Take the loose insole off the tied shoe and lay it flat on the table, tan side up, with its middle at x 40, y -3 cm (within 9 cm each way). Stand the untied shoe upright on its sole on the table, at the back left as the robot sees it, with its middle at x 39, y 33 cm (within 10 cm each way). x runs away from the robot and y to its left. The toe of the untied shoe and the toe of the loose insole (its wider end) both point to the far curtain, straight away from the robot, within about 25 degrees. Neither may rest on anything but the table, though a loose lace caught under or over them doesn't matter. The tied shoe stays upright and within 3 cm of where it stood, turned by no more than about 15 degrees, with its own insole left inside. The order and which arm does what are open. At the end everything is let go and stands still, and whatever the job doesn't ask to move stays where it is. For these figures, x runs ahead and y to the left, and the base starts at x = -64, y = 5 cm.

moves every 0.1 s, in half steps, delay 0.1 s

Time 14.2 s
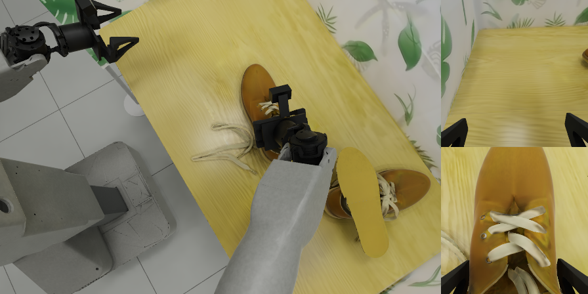C579 R533670303485583554597501524079e491605179 L445652356579537548552501415089e313641268 E500542

R497460510503508499490
R503480502
R504486500
R505490499
R505490499
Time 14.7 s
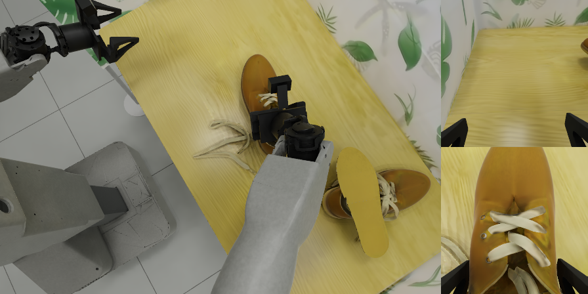C579 R531664304488583555598501520079e491605178 L445652356579537548552501415089e313641268 E500542

R506490501
R506490501
R504490500
R504492500
R502496501
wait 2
